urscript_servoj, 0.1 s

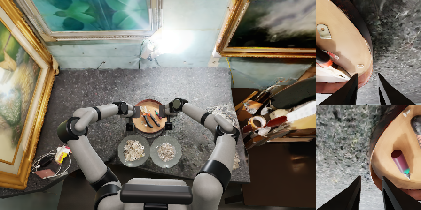R joints -60 23 -74 -75 -63 -33 -47, 501 -35 57, 29 3 -96, -8 100 0, 27. L joints 53 162 57 -110 -19 -17 -29, 493 172 55, 35 1 -94, -3 100 0, 25. Camera -48 -11 1160, 48 3 -88, 5 -100 0
servoj([-1.0448, 0.3990, -1.2975, -1.3040, -1.0948, -0.5704, -0.8223]) # right
rq_move(178) # right
servoj([0.9174, 2.8206, 1.0000, -1.9115, -0.3239, -0.2945, -0.5054]) # left
rq_move(183) # left

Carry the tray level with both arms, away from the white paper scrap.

servoj([-1.0436, 0.4016, -1.3024, -1.3084, -1.0976, -0.5736, -0.8178]) # right
rq_move(176) # right
servoj([0.9174, 2.8188, 1.0014, -1.9100, -0.3245, -0.2901, -0.5145]) # left
rq_move(181) # left
